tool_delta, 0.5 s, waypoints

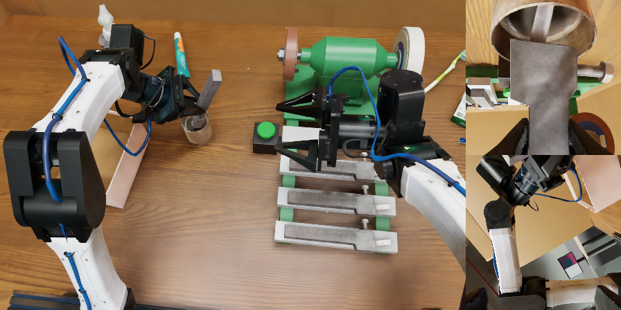R 46 588 318, -98 11 15, 3 88 -48, 74. L -114 711 446, 69 71 15, -13 -8 99, 25. Camera 846, -5 91 42, 100 6 0

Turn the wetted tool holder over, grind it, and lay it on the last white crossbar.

R500500500500500500499 L458505457498499502475
